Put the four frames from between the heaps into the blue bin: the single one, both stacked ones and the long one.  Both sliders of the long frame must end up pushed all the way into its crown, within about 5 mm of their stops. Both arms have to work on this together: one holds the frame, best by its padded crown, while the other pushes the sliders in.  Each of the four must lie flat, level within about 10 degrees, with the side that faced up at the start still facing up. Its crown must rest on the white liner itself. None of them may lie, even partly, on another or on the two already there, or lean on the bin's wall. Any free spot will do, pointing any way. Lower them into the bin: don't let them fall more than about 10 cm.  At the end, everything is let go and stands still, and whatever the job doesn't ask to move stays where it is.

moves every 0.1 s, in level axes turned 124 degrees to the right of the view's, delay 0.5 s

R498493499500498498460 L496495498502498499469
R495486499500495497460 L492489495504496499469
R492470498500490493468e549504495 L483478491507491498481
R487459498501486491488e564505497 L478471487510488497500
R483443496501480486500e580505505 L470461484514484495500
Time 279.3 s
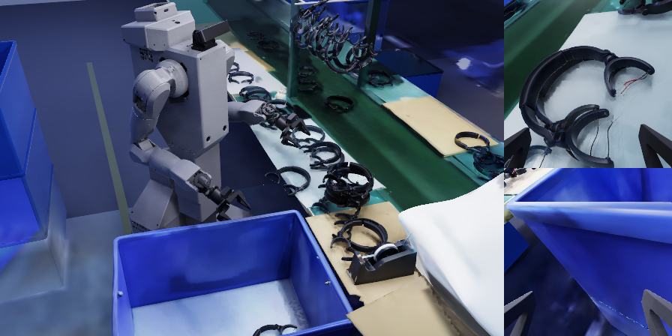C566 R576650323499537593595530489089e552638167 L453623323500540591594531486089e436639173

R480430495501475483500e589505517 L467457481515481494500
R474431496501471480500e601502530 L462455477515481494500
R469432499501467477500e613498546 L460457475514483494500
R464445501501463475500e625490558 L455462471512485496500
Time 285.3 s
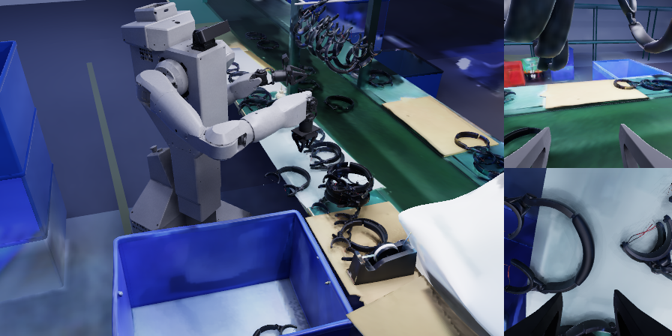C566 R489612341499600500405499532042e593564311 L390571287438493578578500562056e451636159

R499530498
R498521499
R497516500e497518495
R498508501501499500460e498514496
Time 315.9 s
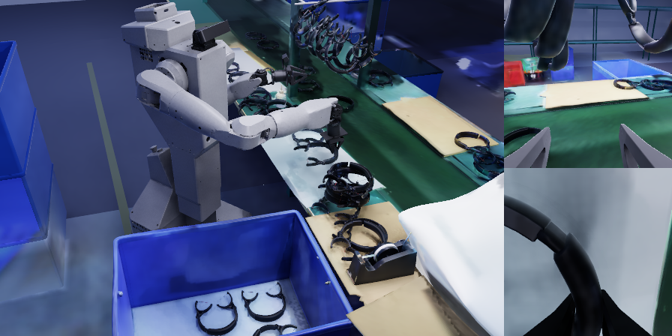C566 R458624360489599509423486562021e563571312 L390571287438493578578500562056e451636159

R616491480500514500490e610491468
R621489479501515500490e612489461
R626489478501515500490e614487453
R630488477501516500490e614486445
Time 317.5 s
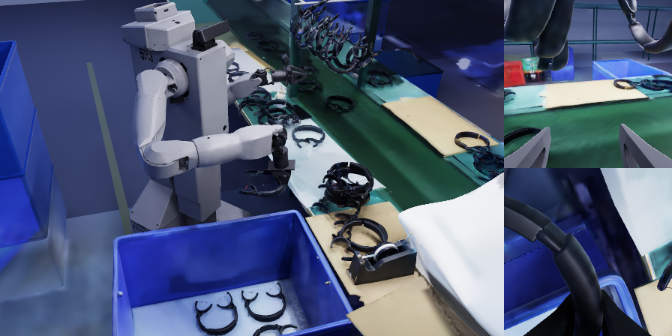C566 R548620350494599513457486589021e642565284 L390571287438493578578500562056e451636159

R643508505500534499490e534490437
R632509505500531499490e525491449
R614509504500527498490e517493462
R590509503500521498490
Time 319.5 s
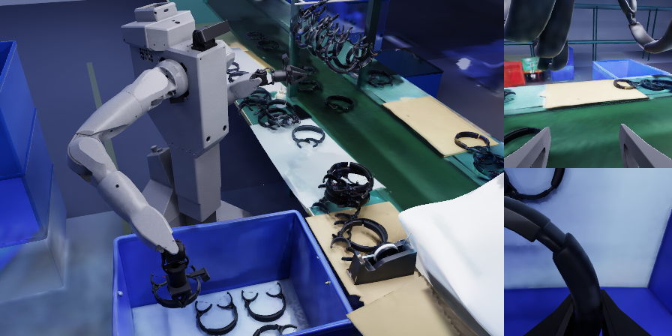C566 R686672331509599512559485580021e671565230 L390571287438493578578500562056e451636159

R500587481e472555519
R495572490e471550518
R495548498
R495530501
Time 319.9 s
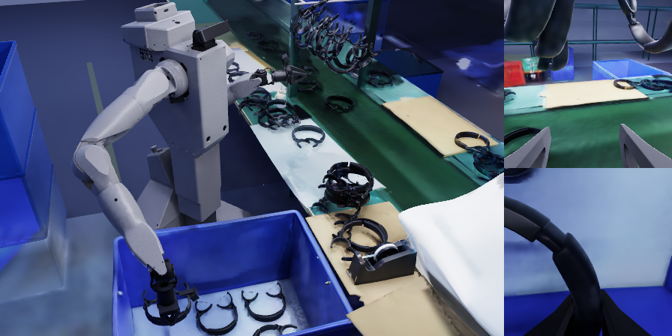C566 R694691327510599514562483577021e667576233 L390571287438493578578500562056e451636159

R501512500501500500523
R504502501501501499523
R504499500500500499521
R503499501
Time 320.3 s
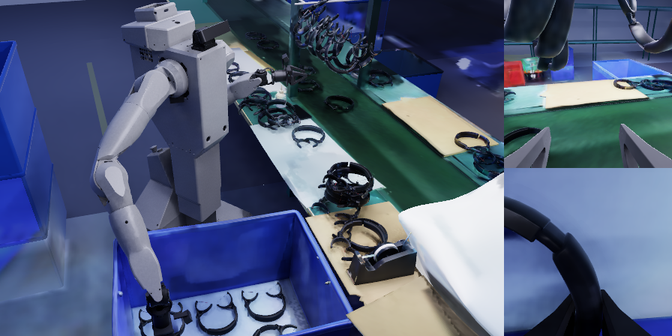C566 R694720320509599510562486577021e659591238 L390571287438493578578500562056e451636159

hold
hold
hold
hold
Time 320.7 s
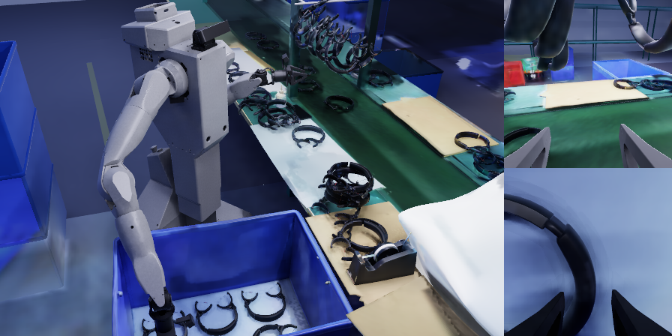C566 R693722321509599511562486577042e656596240 L390571287438493578578500562056e451636159

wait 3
R499492500
R498484501499500501500
R498468502497500503500
R499455504496501504500
R501438508496500503500
R498430510496499503500
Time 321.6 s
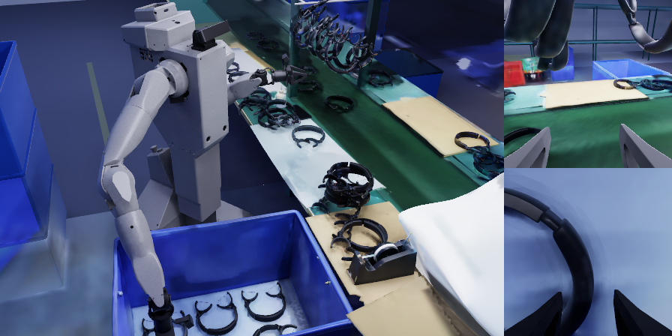C566 R694722321509599511562486577043e657594240 L390571287438493578578500562056e451636159

R488429514497494503500
R481432516499490502500
R471437518500486501500
R465441520500484501500
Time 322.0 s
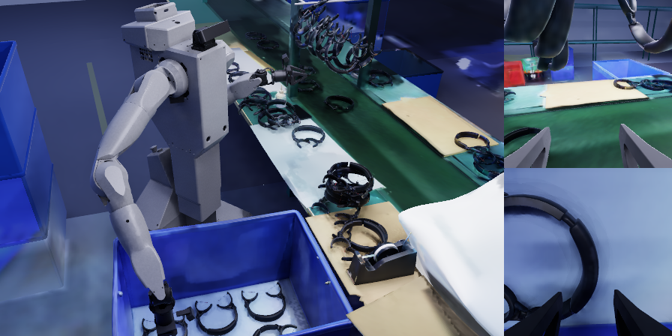C566 R691707321504600504562494578043e662585237 L390571287438493578578500562056e451636159

R461443521500482501500
R461444522501482501500
R460444522502482501500e502491499
R461444521502481500500e501494501
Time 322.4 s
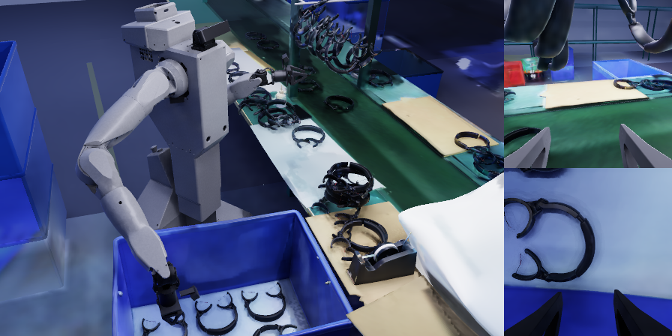C566 R684681325501600500552499586043e669572233 L390571287438493578578500562056e451636159

R460450516500481500500
R458456509498481500500
R452453514500482502500
R445453515501483504500
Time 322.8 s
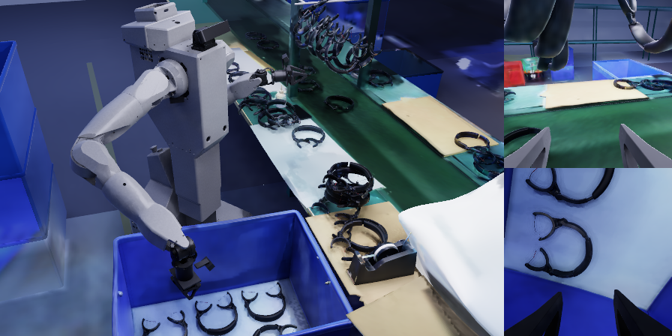C566 R668658334500600500529500596043e670566233 L390571287438493578578500562056e451636159

R438465506501485505500
R432477497499487506500
R430488488497489507500
R429492487498490508500
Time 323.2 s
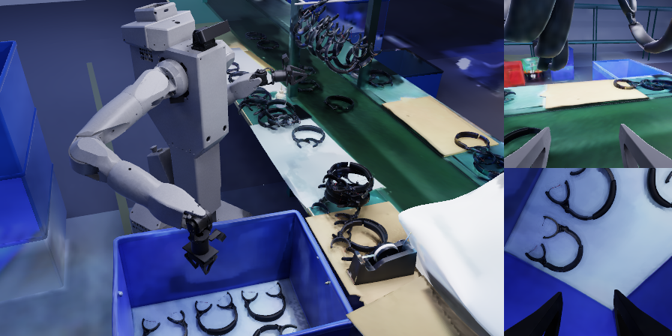C566 R655642338501600498506502600043e671564234 L390571287438493578578500562056e451636159

R430492486498490508500
R430492485497490508500
R430490486497491508500
R429490487498491508500
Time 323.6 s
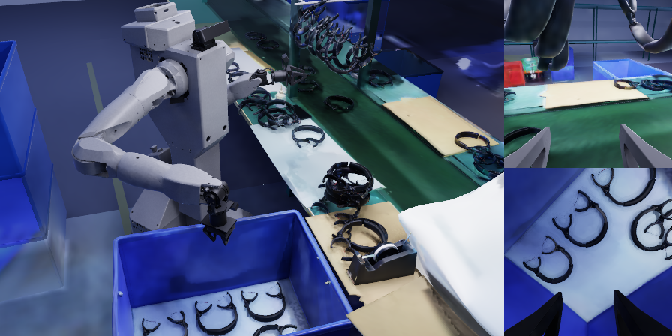C566 R628628339493600498485501599043e669564239 L390571287438493578578500562056e451636159

R429490487498490508500
R429490486498490508500
R429490485498490509500
R429490485497490509500
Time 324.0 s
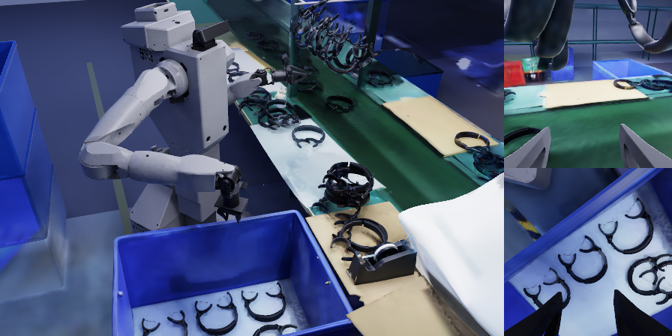C566 R601625333483598492473503596043e666568245 L390571287438493578578500562056e451636159

R429490485497490508500
R428490485498491507500
R427491484498491507500
R428493483498491506500
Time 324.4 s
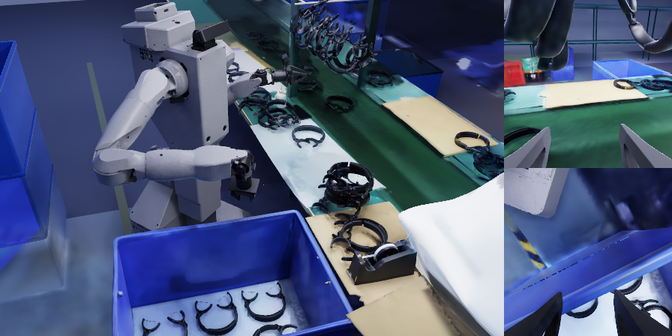C566 R574622328473595486460502592043e660574255 L390571287438493578578500562056e451636159

R428495484499492504500e463510539
R428495484499493503500e460507540
R429493486500494502500
R428493487501495502500
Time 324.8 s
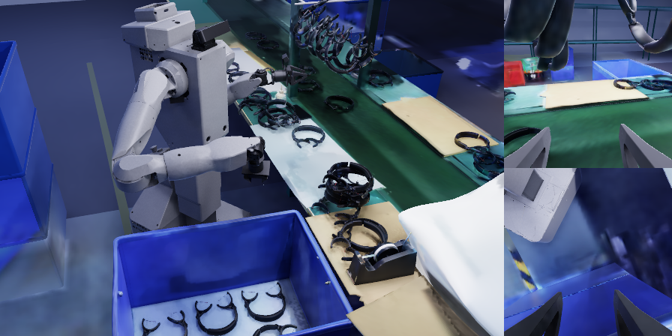C566 R547618322466592480450500587043e650581267 L390571287438493578578500562056e451636159

R427497486501495501500
R425500483500495500500e442502538
R421499482501495500500e437499538
R419496483501494500500e431498536
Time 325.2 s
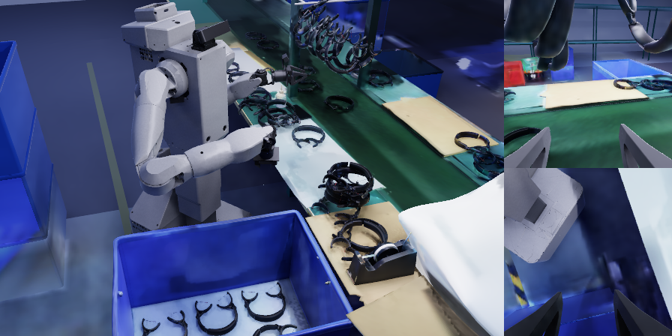C566 R520617316465590475443501582043e635586281 L390571287438493578578500562056e451636159

R416493483501494501500e426499532
R413496481501494501500e421499529
R410499478500494500500e415498525
R406499477500494500500e409497521
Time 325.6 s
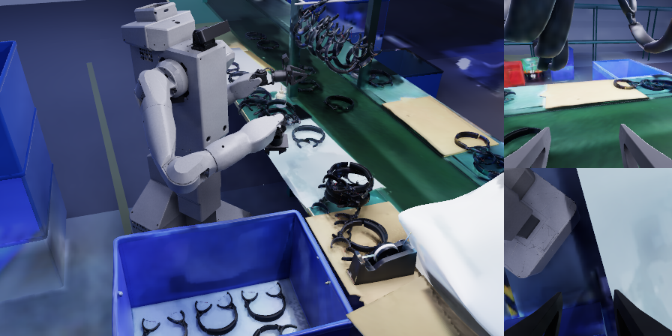C566 R496619311467590473439501579043e616589293 L390571287438493578578500562056e451636159

R402498476501494500500e404495516
R397497475501493500500e399493511
R401498475501493500500e402492507
R405498476500494500500e405491502
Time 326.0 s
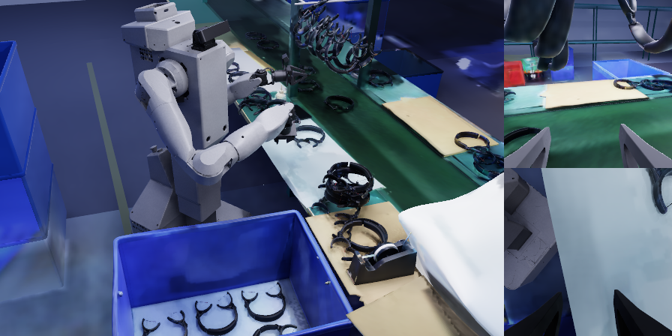C566 R473618307467590472435500576043e595588302 L390571287438493578578500562056e451636159

R419498478500495500500e419490499
R434497481500496500500e434490498
R456497485500497500500e456493498
R478497491e478496498
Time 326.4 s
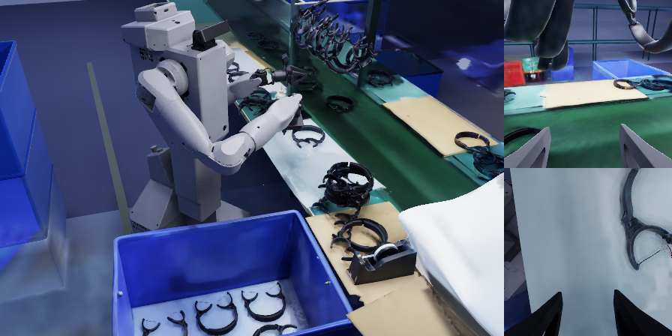C566 R450618303469590471431500573043e573587306 L390571287438493578578500562056e451636159

R495498497
R502501502
R502500502
hold
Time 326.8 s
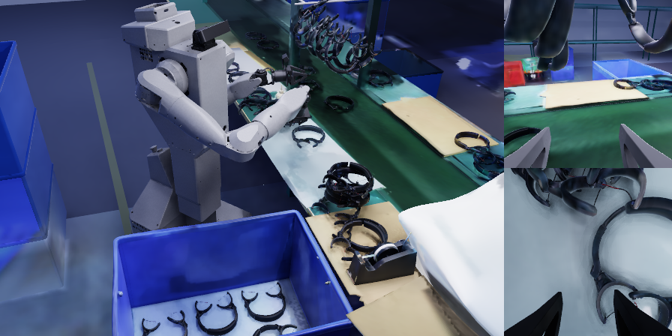C566 R429618298470591470429500570043e555586306 L390571287438493578578500562056e451636159

hold
hold
R500507499
R499513499
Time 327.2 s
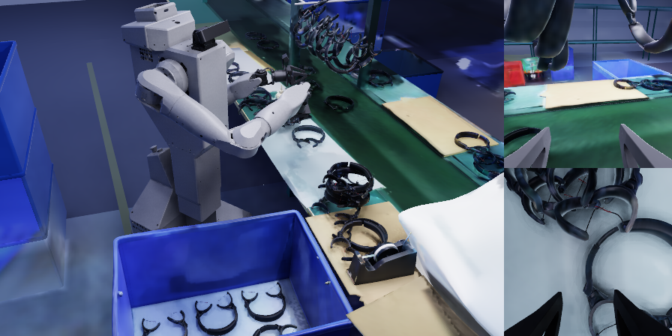C566 R428617296470591470428500570043e551585306 L390571287438493578578500562056e451636159

R498526497
R497536496
R497539494500499500500
R496536494
R495527495
R494521495
R495516495
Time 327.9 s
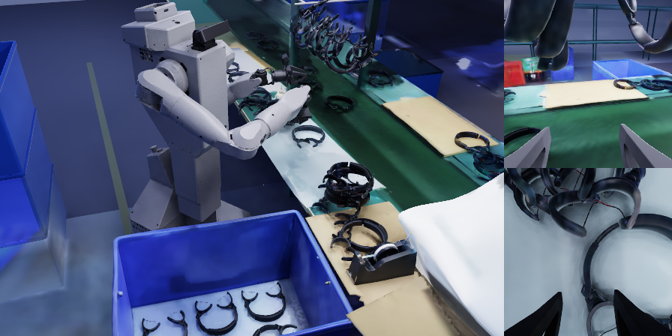C566 R428625297470591470428499570043e551588304 L390571287438493578578500562056e451636159

R496514496
R497508497500500500460
R498505498500500500460
R498501499500500501472
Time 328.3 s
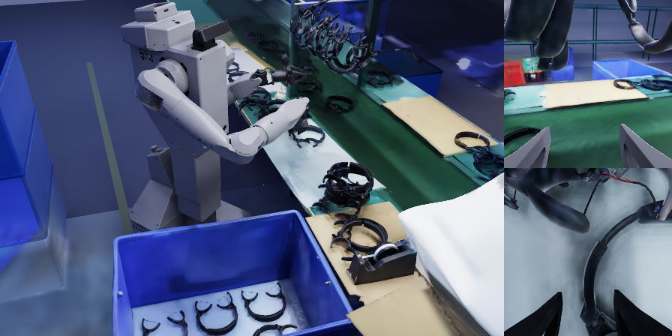C566 R427638295471591470428500569043e551594301 L390571287438493578578500562056e451636159

R498500498500500501490
R498500499500500500491
R498500499500500500491
R504498505
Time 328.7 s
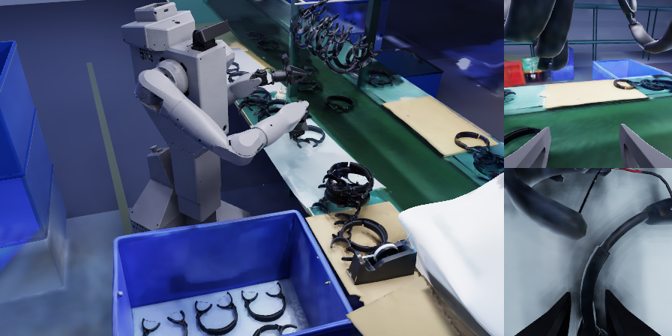C566 R426641295471591470428500569020e550596300 L390571287438493578578500562056e451636159

R509497511
R520493524
R529489536
R528475537
R522461530
R513464518
R506472508
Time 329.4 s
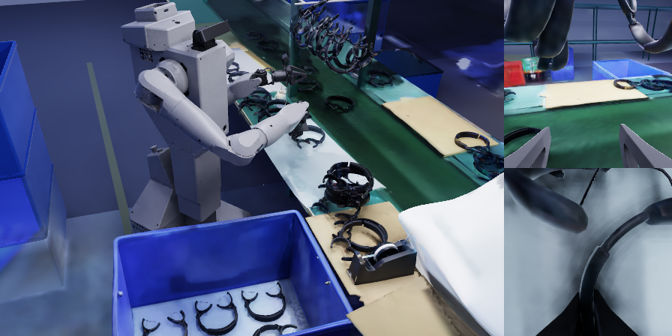C566 R428641297471591469427500568010e553595301 L390571287438493578578500562056e451636159

R503488503
R502498499
hold
hold
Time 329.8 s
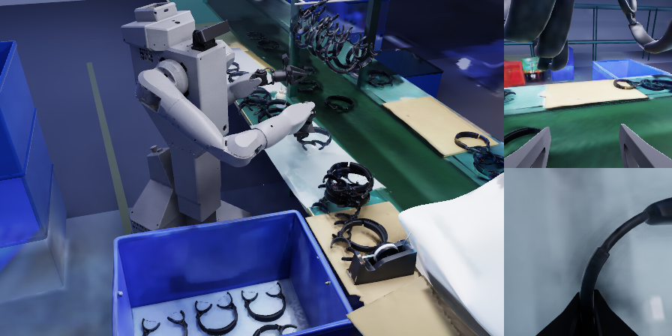C566 R438629310471591470428500570010e560590305 L390571287438493578578500562056e451636159

hold
hold
hold
hold
